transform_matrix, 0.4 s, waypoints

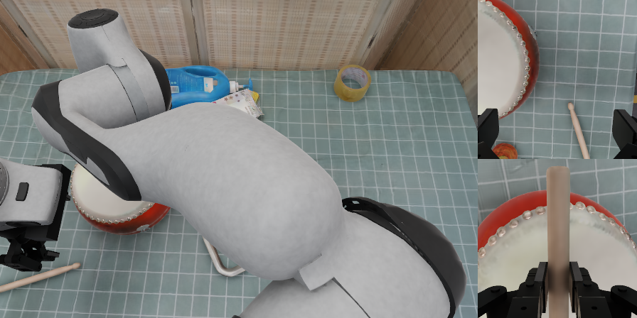R 502 172 191, -24 4 -97, -96 14 25, 16. L 332 248 319, 2 -3 -100, -100 0 -2, 85. Camera 214 -44 869, 40 0 -92, 1 -100 0
right matrix: -0.143 -0.959 -0.245 0.502 -0.990 0.138 0.036 0.172 -0.001 0.248 -0.969 0.191; gripper: 0.016
left matrix: 0.001 -1.000 0.016 0.332 -1.000 -0.001 -0.028 0.248 0.028 -0.016 -0.999 0.319; gripper: 0.085

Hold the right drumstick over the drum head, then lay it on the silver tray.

right matrix: -0.136 -0.981 -0.140 0.453 -0.991 0.136 0.015 0.030 0.004 0.141 -0.990 0.194; gripper: 0.000
